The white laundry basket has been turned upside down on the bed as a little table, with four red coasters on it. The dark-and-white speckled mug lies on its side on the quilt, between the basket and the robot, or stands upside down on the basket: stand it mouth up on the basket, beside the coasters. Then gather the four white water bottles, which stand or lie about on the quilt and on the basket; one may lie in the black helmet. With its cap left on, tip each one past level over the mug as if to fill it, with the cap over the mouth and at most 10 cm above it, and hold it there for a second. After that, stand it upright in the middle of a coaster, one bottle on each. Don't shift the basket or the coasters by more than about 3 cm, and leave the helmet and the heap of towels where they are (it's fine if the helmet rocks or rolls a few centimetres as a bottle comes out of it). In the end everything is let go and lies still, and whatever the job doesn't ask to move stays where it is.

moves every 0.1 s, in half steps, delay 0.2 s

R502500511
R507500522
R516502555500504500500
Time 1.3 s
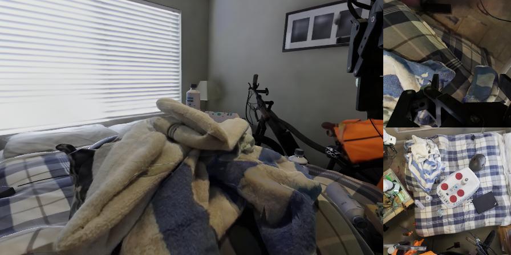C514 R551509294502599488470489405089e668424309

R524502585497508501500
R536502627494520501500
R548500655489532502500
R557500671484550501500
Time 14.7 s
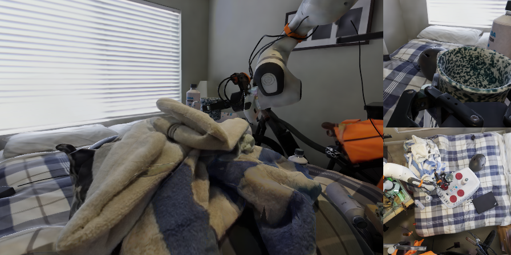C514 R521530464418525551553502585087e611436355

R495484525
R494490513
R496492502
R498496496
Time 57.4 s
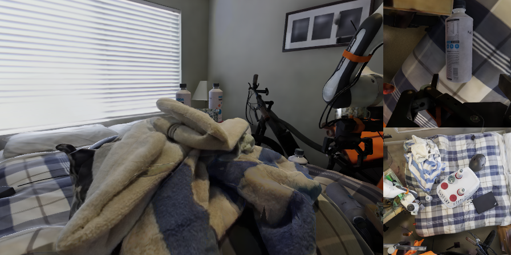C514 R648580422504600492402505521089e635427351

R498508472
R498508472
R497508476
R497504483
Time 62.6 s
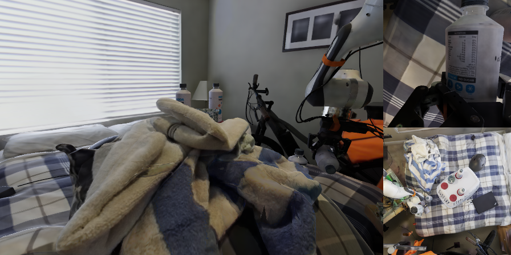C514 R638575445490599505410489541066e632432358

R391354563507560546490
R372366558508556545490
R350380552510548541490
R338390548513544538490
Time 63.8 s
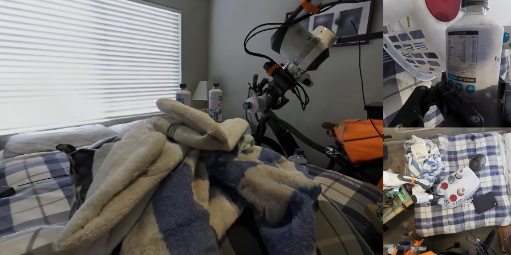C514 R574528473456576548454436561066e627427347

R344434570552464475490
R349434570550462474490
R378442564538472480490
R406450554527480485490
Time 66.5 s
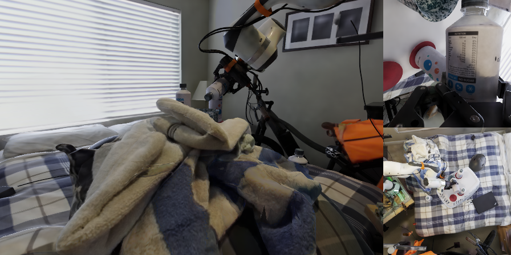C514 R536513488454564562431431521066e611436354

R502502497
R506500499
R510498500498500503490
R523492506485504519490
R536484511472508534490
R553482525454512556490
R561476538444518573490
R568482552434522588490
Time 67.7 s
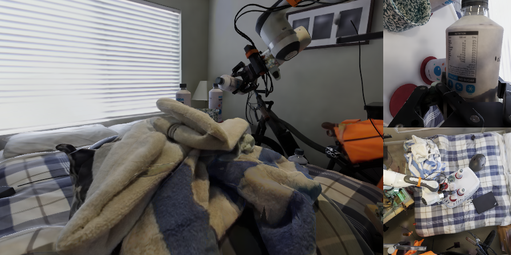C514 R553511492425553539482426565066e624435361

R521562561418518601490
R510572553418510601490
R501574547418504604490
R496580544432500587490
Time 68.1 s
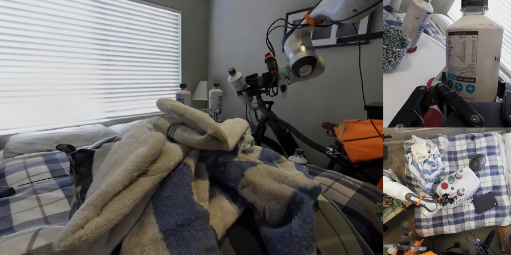C514 R560516496408523530519459589066e631443373

R496584541448498568490
R494574540466500542490
R492560536480500525490
R492540533489502512490
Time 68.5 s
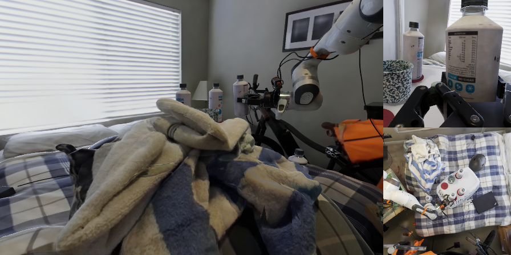C514 R560527497404496526526494596066e635456384

R494526530493502507490
R498518528494502505490
R499516526494502505490
R500518524494504505490
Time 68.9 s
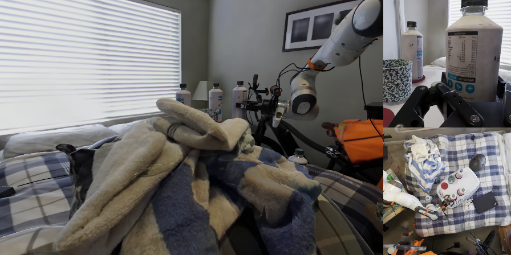C514 R559530498404493526526497597066e635461388

R501520523494504505490
R501520523492504504490
R501520523494504505490
R501518520495502504490
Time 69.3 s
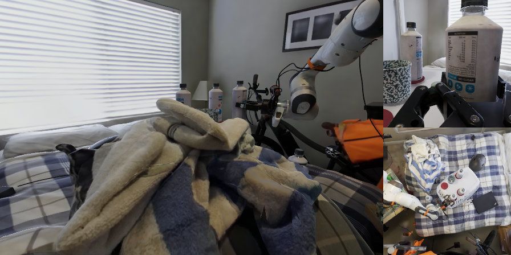C514 R559530499404493526526498597066e635462389

R501514516
R500508510
R501500506
R499496502
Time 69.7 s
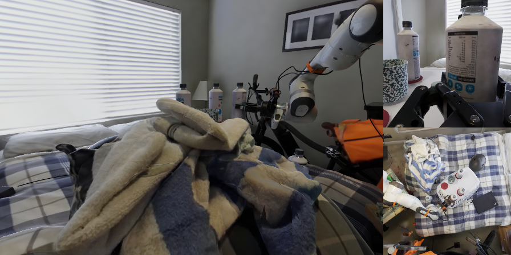C514 R559533501404491527527500596066e635465390

R498496499
R498498496
R498500496
R501500496
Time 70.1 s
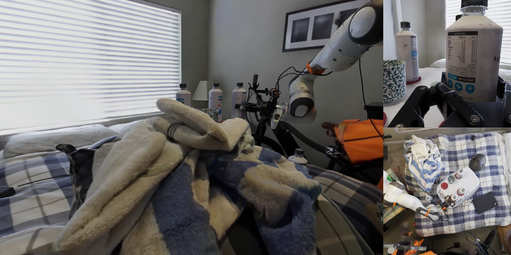C514 R559533502404491527527500596066e635465390

R501500496
R501500496
R501500496
R501500496
R501502496499500497523
R501502496499500497523
R499502494499500497523
R499502494499500497516
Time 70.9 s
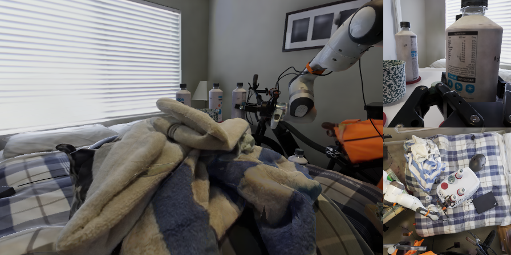C514 R559533502404491527527501596073e635465390

R505502493499500497506
R508502491
R526502487
R543502484
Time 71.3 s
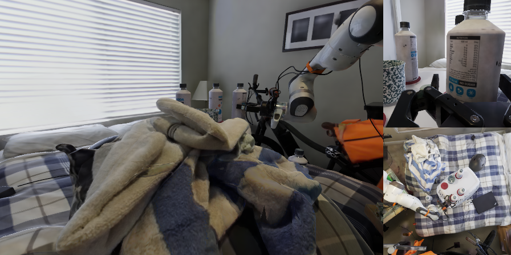C514 R559532502404491527527500596089e636465390

R587502470
R623500459
R655510435499492497500
R669520415499488494500
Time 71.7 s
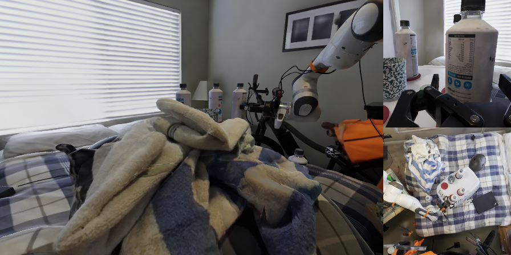C514 R567533501404494528528501596089e638462389

R657544393496482488500
R639560377496478485500
R614578367497474483500
R599588361498472482500
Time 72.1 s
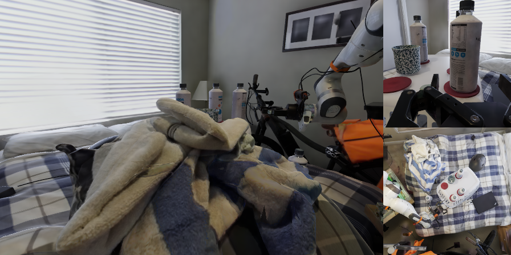C514 R593540489402501522522502598089e646459387

R590596360501470481500
R587598361503470482500
R586600362504470483500
R587604363506468485500
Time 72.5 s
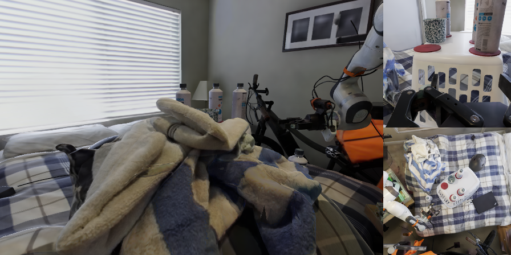C514 R608554470401514509509503600089e651458386

R585606367507468486500
R583608370507468486500
R573596385507472490500
R562582400506476495500
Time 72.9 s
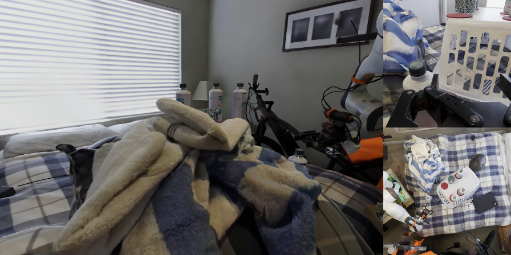C514 R621570450404526495496502600089e653459387

R546560427506484499500
R532544447505488503500
R519526469504492505500
R511514481504494505500
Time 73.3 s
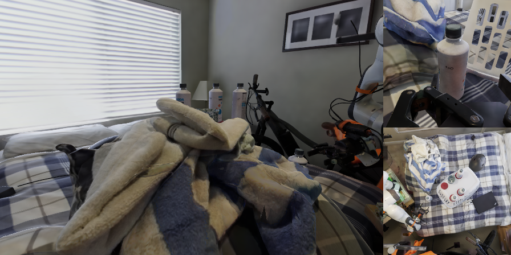C514 R629580438405531489488501599089e655462388

R506506487503494507500
R505504489503494507500
R504504491503494507500
R504504491503494507500
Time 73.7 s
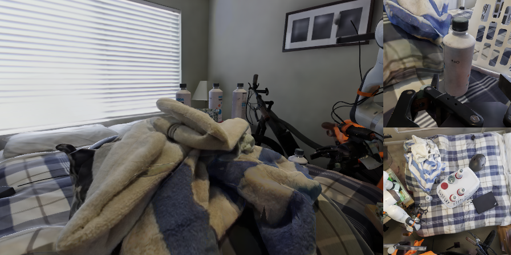C514 R630581437406531488488500599089e655463389

R503504492501496506500
R505504496
R504502501
R504502505
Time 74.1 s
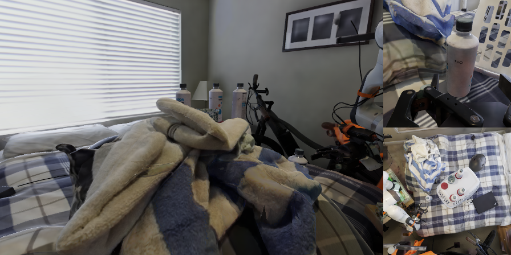C514 R630582435405529487486499599089e656464389

R501500506
R499500504
hold
hold
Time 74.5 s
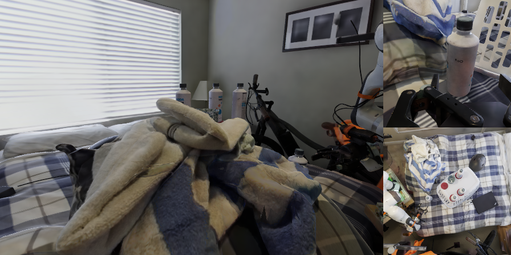C514 R631582436405528486485499599089e656465390

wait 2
R485502497
R470506494
R428510489501500496500
R387516485500500493500
R364526481500502493500
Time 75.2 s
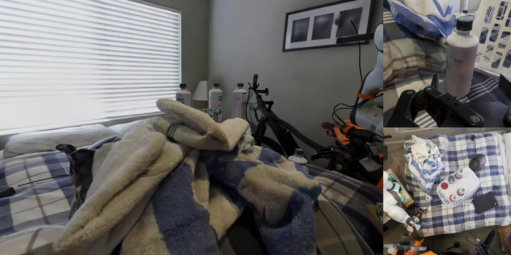C514 R629582435405528485484499599089e654465390

R358528480500504493500
R386522482502506494500
R418514485502508494500
R455504491503510495500
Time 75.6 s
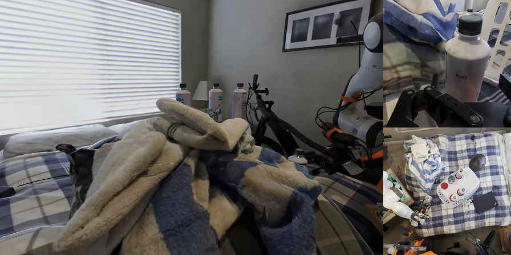C514 R609587433406529482481500598089e647466391

R476498496503512495500
R488492499505512496500
R493492500505510496500
R494490498505508496500
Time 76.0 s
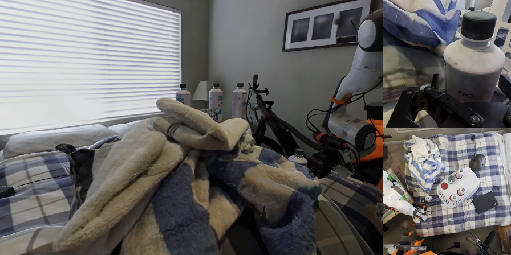C514 R604589432406529482482501598089e644466391

R494492498503508495500
R494492498503508495460
R494492498503508495460
R492492497502506497460
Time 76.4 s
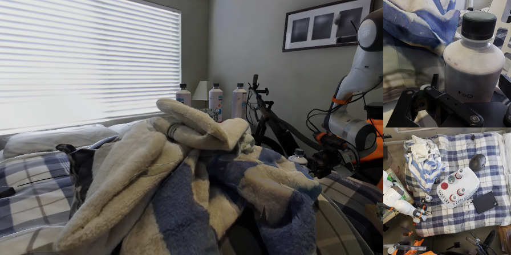C514 R604589432406530483482500598086e644465390

R492492494501504498460
R493496495500502500460
R495498497500502500460
R497496501500500500460
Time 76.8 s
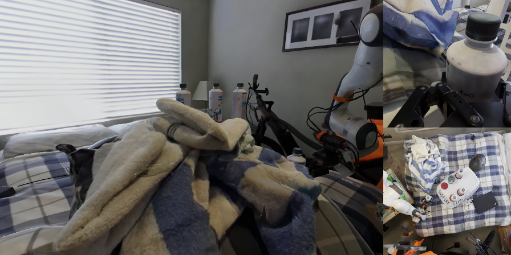C514 R603588432406531486485499599066e644462389

R498492503500500500460
R492476509
R485460511
R466420520494500501490
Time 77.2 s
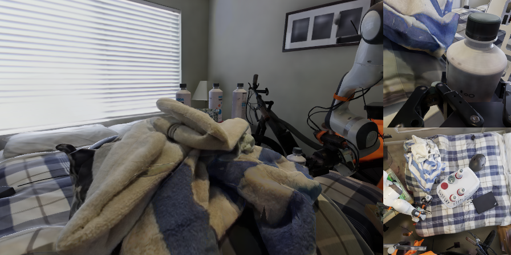C514 R602587432406531487486499599066e643460388

R449386528490500500490
R430354534473502503490
R417334535458504505490
R411330533438508508490
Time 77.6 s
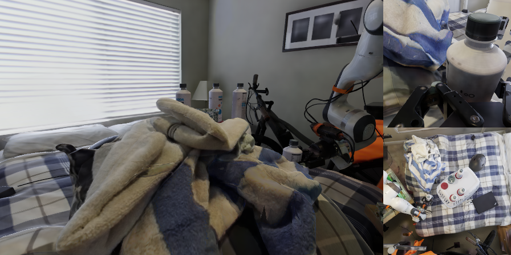C514 R597575436406531486486501599066e642454384

R412336532425510509490
R412348529415510510490
R409358529410508511490
R401370531406508510490
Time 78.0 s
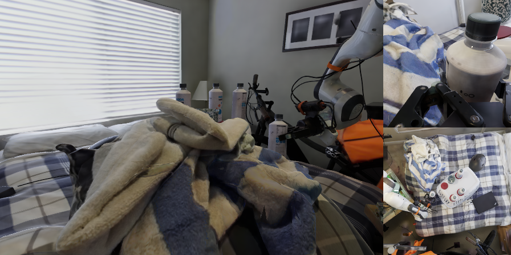C514 R583551441404523483491530595066e639445376

R391378534403506510490
R377394529398504510490
R367406527397502511490
R358422523394502512490
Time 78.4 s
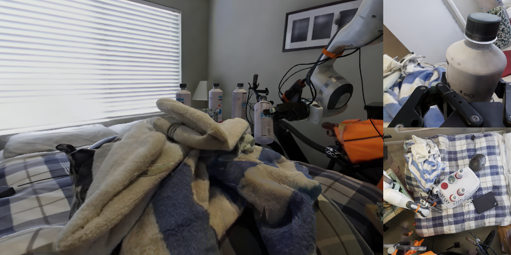C514 R566532444402509483494569572066e636441372

R353436519393502514490
R353446519390500514490
R352456524389500513490
R355464526389498516490
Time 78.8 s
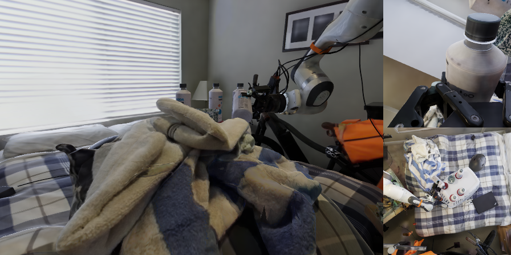C514 R544520444401494485490595528066e631441371

R357468530393498518490
R381474532421498516490
R402482532445496513490
R436488533470496508490
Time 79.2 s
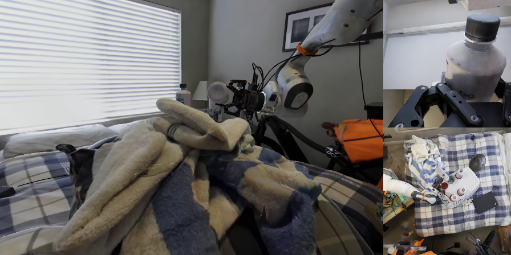C514 R523514444402480494482596477066e625442371

R459492535484496506490
R478498536491498503490
R486502534495498504490
R488504531
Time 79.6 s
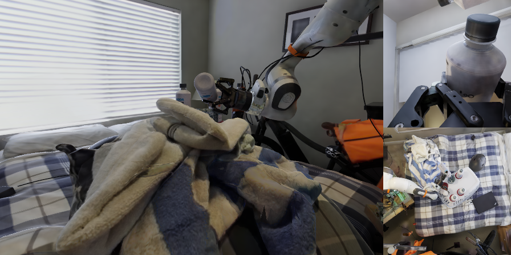C514 R516512444403478496480592466066e623443371

R488504528
R488504528
R488502528
R487502525
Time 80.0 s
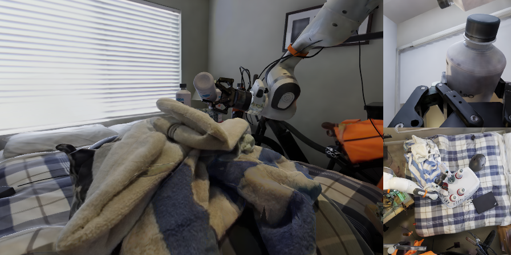C514 R516512445403478496480592466066e623444372

R491498520
R494492513
R497490505
R499488497
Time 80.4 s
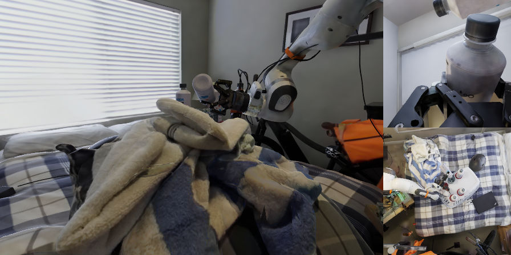C514 R515514449403477496480591464066e622446374

R502492494
R503496492
R505498493
R505500493
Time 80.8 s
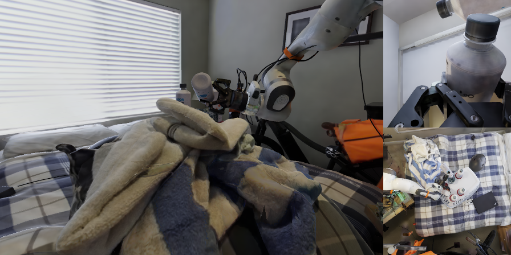C514 R514512449403476495479591465066e621447374

R505500493
R505500493
R505500493
R505500493
R505500493
R503500495
R503500495
R502498497
R502498497
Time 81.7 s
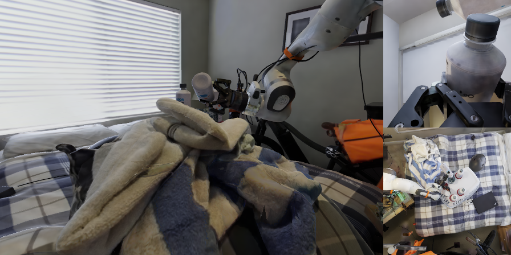C514 R514512449403476495479591464066e621447374

R501496498
hold
hold
hold
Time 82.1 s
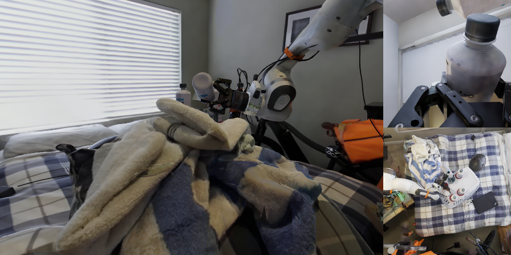C514 R515512448403476495479591465066e622446374

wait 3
R503502499
R508504498504500498490
R521504495521504495490
R531504490540506491490
R546500493565508487490
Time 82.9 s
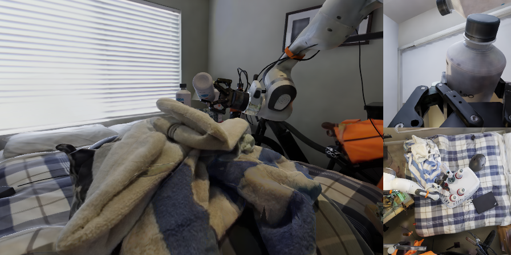C514 R516513448403477495480592466066e622446373

R555496494585508483490
R569488506600506482490
R575484518611504480490
R580484529617502479490
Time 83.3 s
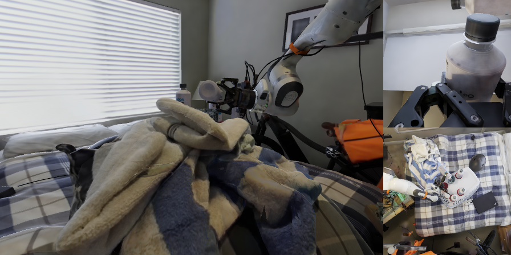C514 R523513448401486490486599503066e624442371

R577486536620498478490
R569494538621494480490
R561504542621488480490
R546522539621484480490
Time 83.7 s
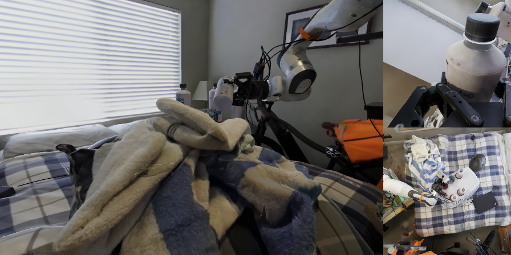C514 R537510451401503486495581558066e628438366

R535538537620480481490
R517556529616476481490
R504570522611474480490
R495574518581478485490
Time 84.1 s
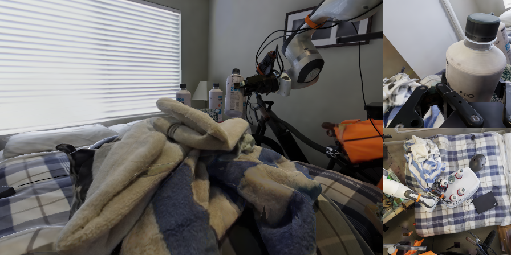C514 R545514454404522486494534594066e629436364

R490570515553484490490
R491560516528492495490
R495558518514496497490
R495546518508498498490
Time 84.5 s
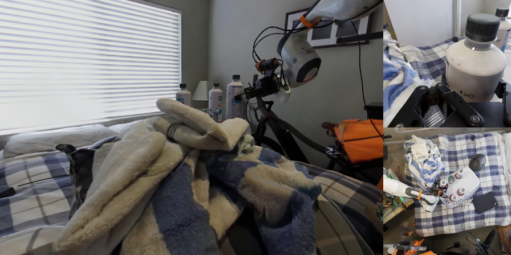C514 R545522455407533486486502599066e628436364

R493538517
R492526519
R492520519
R491516520
